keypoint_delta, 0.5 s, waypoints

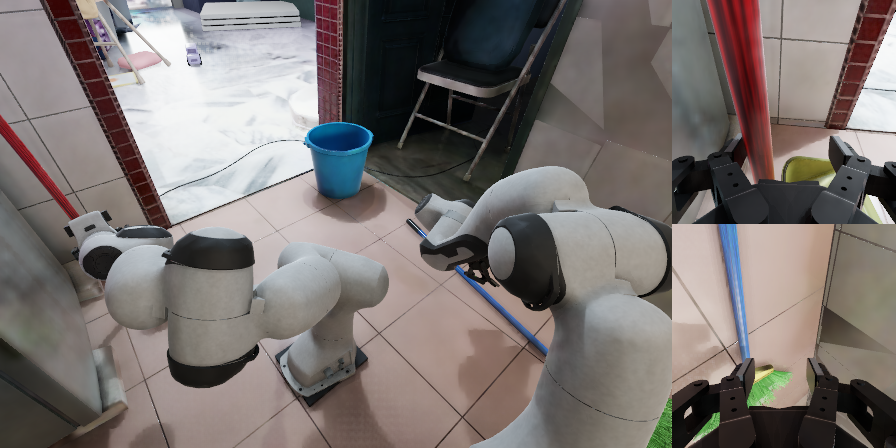R 476 741 633, 75 63 -22, 65 -63 43, 47. L -643 630 673, -57 44 69, 75 -4 65, 72. Camera 917, 0 65 76, 100 0 0

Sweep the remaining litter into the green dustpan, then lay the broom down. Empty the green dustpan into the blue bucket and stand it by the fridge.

R500500500497503498503497502 L540469452498504497505503502
